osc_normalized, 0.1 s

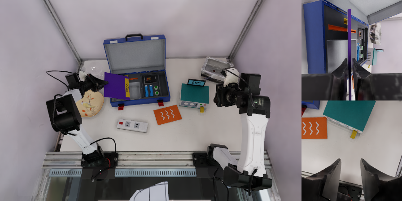R 219 -304 286, 68 18 -71, 25 -97 0, 32. L 436 304 128, 72 -59 -36, 7 -45 89, 5. Camera -179 -3 962, 50 3 -86, 0 -100 -3

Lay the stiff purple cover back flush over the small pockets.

[0.000, 0.000, 0.000, 0.000, 0.000, 0.000, 0.21, 0.005, -0.018, 0.053, 0.000, 0.000, 0.000, 1.00]
